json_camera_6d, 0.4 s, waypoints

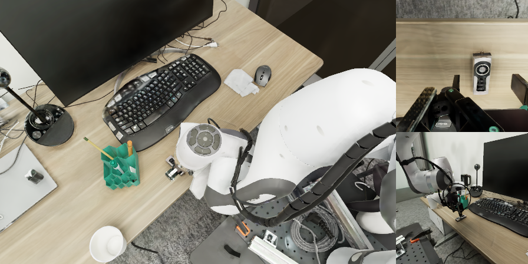R -54 111 834, -19 28 94, -71 62 -33, 68. Camera 857, 1 -45 -89
{"arm": {"position": [-0.054, 0.111, 0.834], "rotation": [0.678, 0.730, -0.080, -0.709, 0.623, -0.331], "gripper": 0.068}}

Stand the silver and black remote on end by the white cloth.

{"arm": {"position": [-0.062, 0.104, 0.838], "rotation": [0.694, 0.717, -0.063, -0.692, 0.642, -0.330], "gripper": 0.068}}
